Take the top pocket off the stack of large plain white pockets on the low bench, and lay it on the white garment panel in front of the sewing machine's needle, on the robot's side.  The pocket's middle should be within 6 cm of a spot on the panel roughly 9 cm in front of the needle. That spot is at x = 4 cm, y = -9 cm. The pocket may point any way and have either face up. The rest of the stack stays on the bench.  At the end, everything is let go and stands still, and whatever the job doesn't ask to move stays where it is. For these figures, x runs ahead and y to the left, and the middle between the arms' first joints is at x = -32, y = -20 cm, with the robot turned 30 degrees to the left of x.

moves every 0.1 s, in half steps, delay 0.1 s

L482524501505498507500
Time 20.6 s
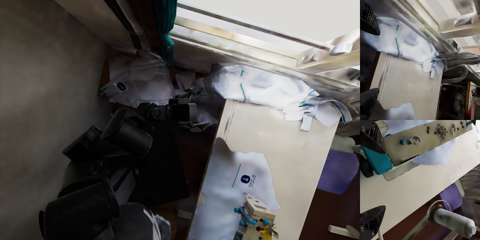C595 R568652023539583539572499431093e472631010 L534686243581558502503499400092e422676200

L465548501510496514500
L444580498513494520500
L432594496517492525500
L422608495516490529500e423458477
L420610492518492531500e427454487
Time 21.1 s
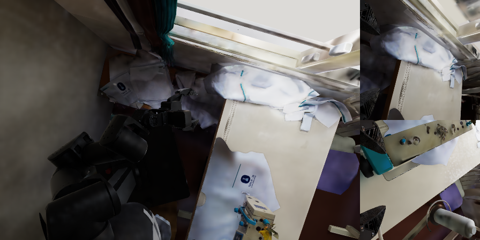C595 R568652023539583539572499431093e472631010 L523701245572568515508513401092e412671195

L416614494517494533500
L418612492518494531500
L420612492518492529500
L421614490518492529500e474478500
L419614490518492531500e482486512
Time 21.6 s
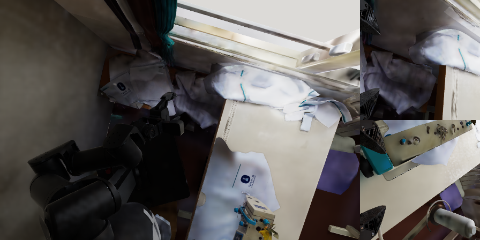C595 R568652023539583539572499431093e472631010 L504728247551579534511533406092e401664190

L418610492518494531500
L420610492518492531500
L420610492518490531500
L425608491518492529500e525520498
L426608493518492527500e530524502
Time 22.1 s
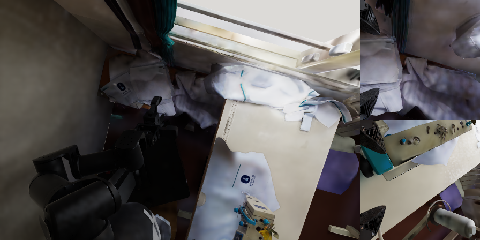C595 R568652023539583539572499431093e472631010 L484754247526581552507552415092e402664188

L425604499518492529500
L430600498518492527500
L444584494515494522500
L452570493512494518500e541526508
L478536499507496509500e522514517
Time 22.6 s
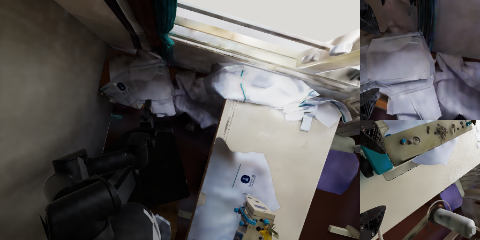C595 R568652023539583539572499431093e472631010 L466778247504575566500566425092e410670186

L495512503
L504500503
hold
hold
hold
L507526509492500501460
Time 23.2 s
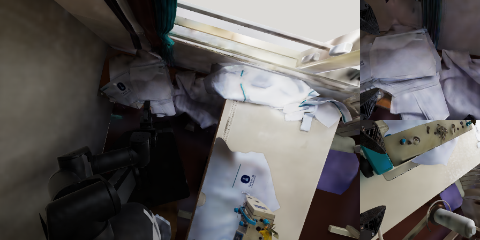C595 R568652023539583539572499431093e472631010 L464781247502574567498567426092e414672188

L512550518486498500460
L516566529484496500460
L516576531482496501465e551520564
L516572529482496501480e553516568
L517558535486498502489
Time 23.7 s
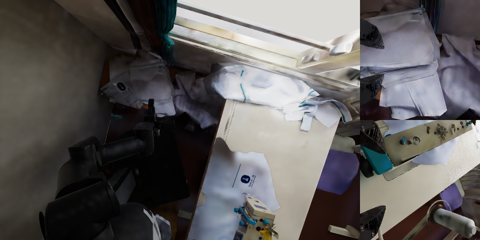C595 R568652023539583539572499431093e472631010 L467796250500583556500556417043e421676197

L512544518490498501500
L506532511494500499500
L500524502
L498518502
L498516498e516502516
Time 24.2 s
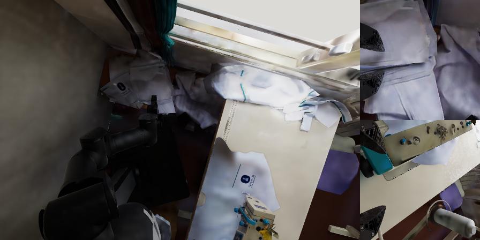C595 R568652023539583539572499431093e472631010 L469805254500586551501551414036e430678203

L501516496e516502516
L503510494
L507506483
L510504475
L511506469
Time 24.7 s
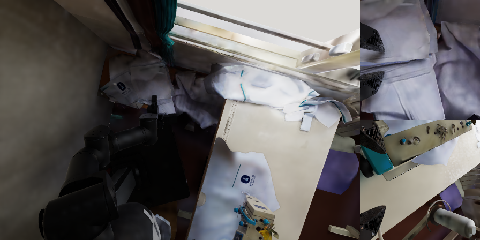C595 R568652023539583539572499431093e472631010 L470807253500586551501551414036e432678205

L507500479502500500500
L506494489510500499500e502502498
L504496499518502501500e513504494
L503500507524506501500
L501504504526506500500
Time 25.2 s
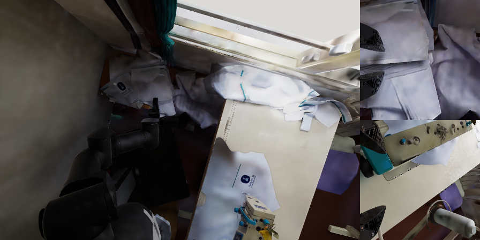C595 R568652023539583539572499431093e472631010 L471806252500580560500560420036e435679203

L500508498524504499500
L498506500520502501500
L502504500516502500500
L502504498508502501500
L499504496
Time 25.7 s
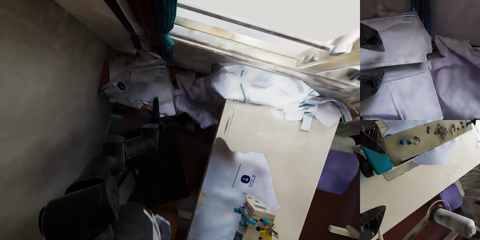C595 R568652023539583539572499431093e472631010 L472806254503567574498574433036e445681198

hold
hold
hold
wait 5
L500500498500500500463
L500500498500500500463
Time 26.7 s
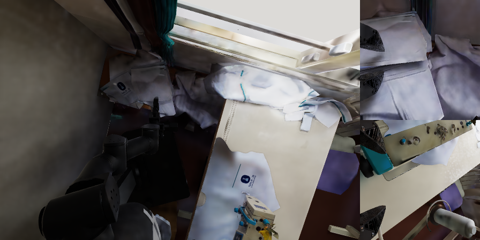C595 R568652023539583539572499431093e472631010 L472806254503567574497574433032e446681197

L500500498500500500473
L499504496498498500483
L499504496498498500483
L499504496498500500483
L499478496508500499490
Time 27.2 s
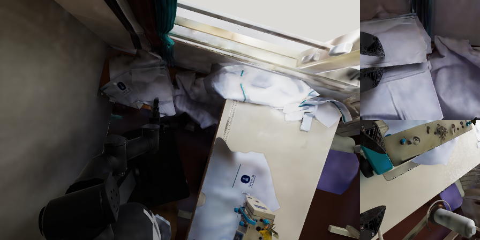C595 R568652023539583539572499431093e472631010 L472806254503567575497575433017e445681197

L498450498516498498490
L498434502522498499490
L499428510523500497486
L500424516527500498489e459492506
L497418522531500498491e466494511
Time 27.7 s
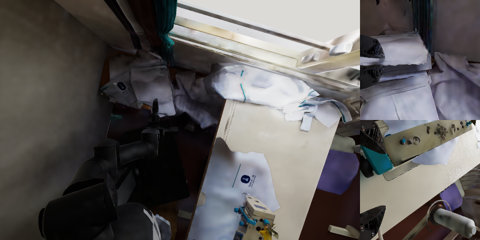C595 R568652023539583539572499431093e472631010 L471794253502556583499583444008e437680194

L502408527532504501493
L499404522530502500495
L500408514524502499500
L501416504520502499500
L501448504512500498500
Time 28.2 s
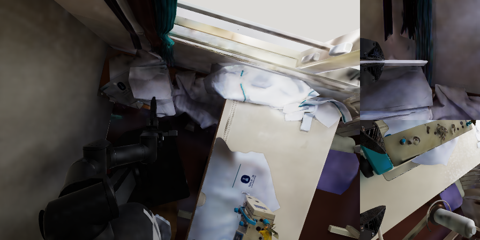C595 R568652023539583539572499431093e472631010 L471773256503536593499593464002e429679194

L499478506506500499500e490496513
L499488508e498498516
L505488511506502501499
L507488509
L505490507
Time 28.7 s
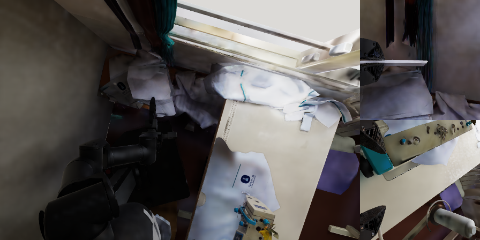C595 R568652023539583539572499431093e472631010 L471769256503534594499594466002e426678195

L501492504
L501496504
L502498502
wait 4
L506478485502512498499
L514456470504522499499
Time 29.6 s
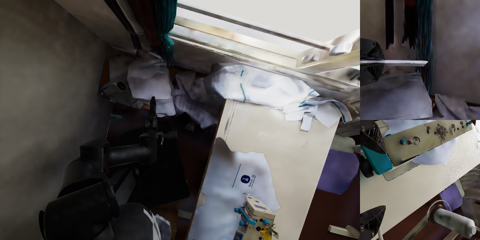C595 R568652023539583539572499431093e472631010 L472767256504532595499595468002e425677195

L516436448506532499499
L521424436507540497499
L521418428507544497499
L521414426507544497499
L523420423507544497499
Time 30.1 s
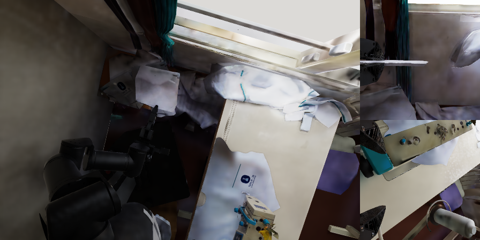C595 R568652023539583539572499431093e472631010 L478749244534524591493597477002e410669200

L524428421507546497499e450456525
L522440416507546497499e458460522
L515452413504544499499
L519462410502544498499
L521468408502546498499
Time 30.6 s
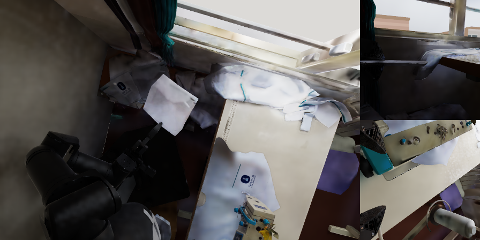C595 R568652023539583539572499431093e472631010 L485732224568516571490599488002e400661208

L522478404503546496499
L524480406503546496499e504492527
L528484405503546496499e508496525
L524488404502544498499
L532492402500544498498
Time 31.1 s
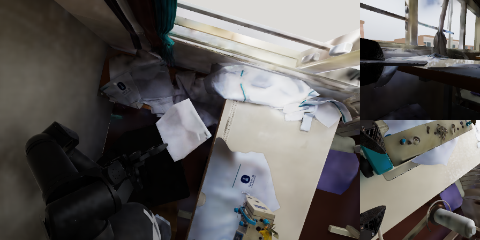C595 R568652023539583539572499431093e472631010 L492725201591510539491599495002e401658217

L539494401501546496498
L545500399501546496498
L549504400500546498499
L555506399500546498499
L557510397501546496498
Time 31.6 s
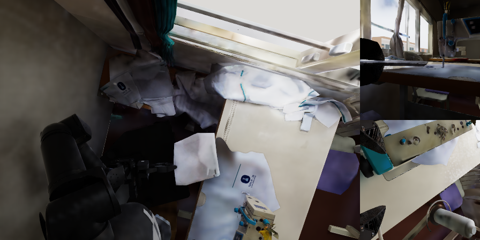C595 R568652023539583539572499431093e472631010 L503724175600508500492600499002e411662224

L557512401501544496498
L558512405500542498498
L550508422500536498498
L541504437501528496499
L523504465502514498498e518508499
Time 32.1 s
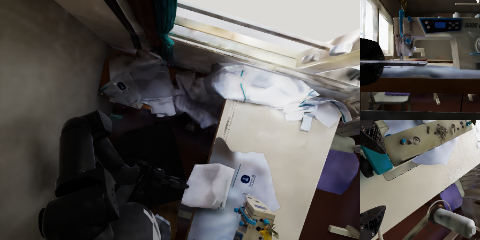C595 R568652023539583539572499431093e472631010 L516726152593505464495600501002e425667228

L510502487
hold
hold
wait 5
L519512493498500498498
L539524485497500495498
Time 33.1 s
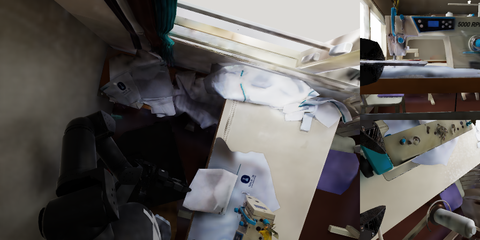C595 R568652023539583539572499431093e472631010 L519727148592505461495600502002e428669227

L551524485497500493498
L550522487497500493498
L533520493
L521516497
L510516499
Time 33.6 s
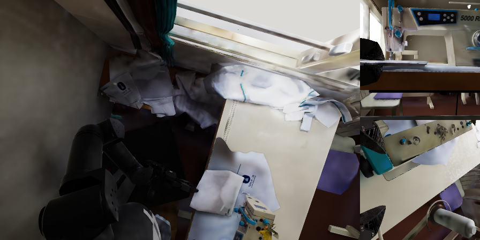C595 R568652023539583539572499431093e472631010 L527734145592501460499600500002e434674220

L508516501
L506510501
L504502503
L504498503
hold
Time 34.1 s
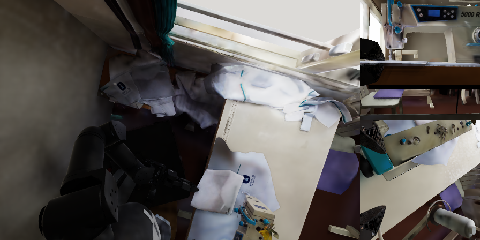C595 R568652023539583539572499431093e472631010 L528736145592501460499600500002e435675218

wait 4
L500500500500500500530
L500500500500500500530
L500500500500500500525
L500500500500500500510
hold
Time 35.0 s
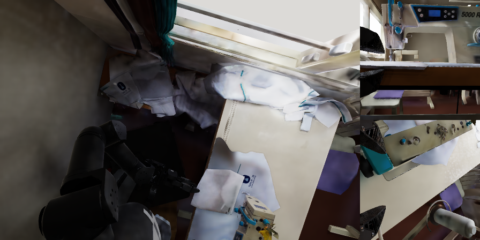C595 R568652023539583539572499431093e472631010 L528736145592501460499600500029e435675219

hold
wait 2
L483500508500500500506
L463500515500500500506
L448504521500500500511
L446504521500500500509
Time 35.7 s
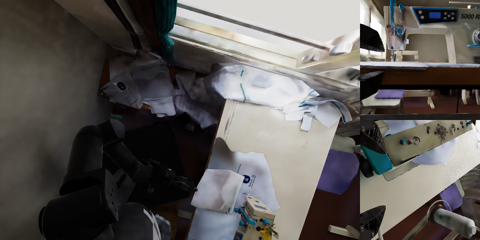C595 R568652023539583539572499431093e472631010 L525736147592500461500600500036e433674220

L449502519500500500512
L449502517500500502508
L468502510500500502505
L486502502
hold
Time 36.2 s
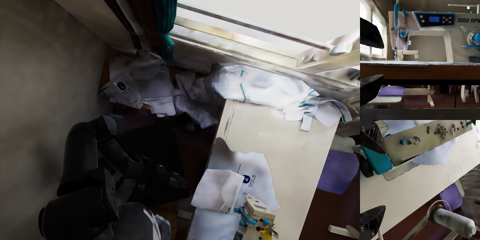C595 R568652023539583539572499431093e472631010 L515736151592501460499600500049e428671223

hold
hold
hold
hold
hold
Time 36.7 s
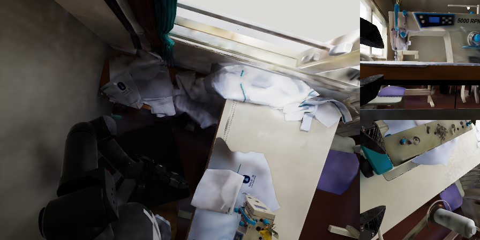C595 R568652023539583539572499431093e472631010 L515736151592501461499600500049e428671223

hold
hold
hold
hold
hold
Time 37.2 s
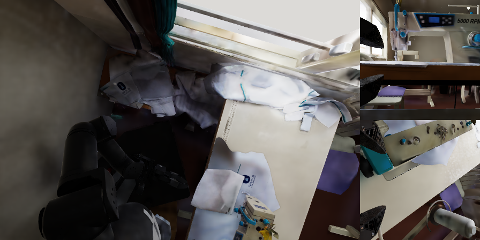C595 R568652023539583539572499431093e472631010 L515736151592500461499600500049e428671223

hold
hold
hold
hold
hold
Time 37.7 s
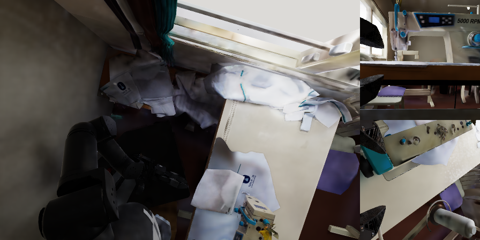C595 R568652023539583539572499431093e472631010 L515736151592500461499600500049e428671223

done
